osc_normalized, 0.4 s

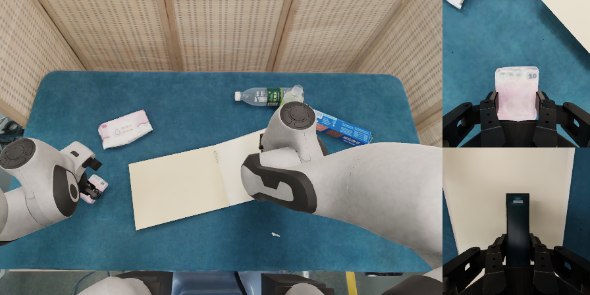R 417 -141 84, 3 1 -100, -95 -30 -3, 28. L 319 397 58, 0 0 -100, -54 -84 0, 45. Camera 153 6 883, 36 -1 -93, 3 -100 2

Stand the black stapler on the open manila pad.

[-0.008, 0.001, -0.124, 0.001, 0.014, 0.000, 0.99, 0.000, 0.000, 0.000, 0.000, 0.000, 0.000, 0.89]
